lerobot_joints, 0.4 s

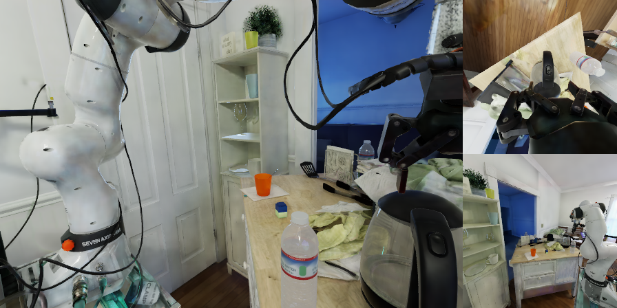R joints -49 23 -29 -89 25 107 -99, 619 248 262, -6 21 -98, -96 -27 0, 87. Camera 615 -129 385, -69 70 -21, 72 69 -5
{"j1.pos": -49.2, "j2.pos": 22.9, "j3.pos": -28.7, "j4.pos": -88.9, "j5.pos": 25.4, "j6.pos": 107.0, "j7.pos": -99.1, "grip.pos": 100}

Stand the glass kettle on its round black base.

{"j1.pos": -49.4, "j2.pos": 22.4, "j3.pos": -28.6, "j4.pos": -88.9, "j5.pos": 25.6, "j6.pos": 106.2, "j7.pos": -99.1, "grip.pos": 100}
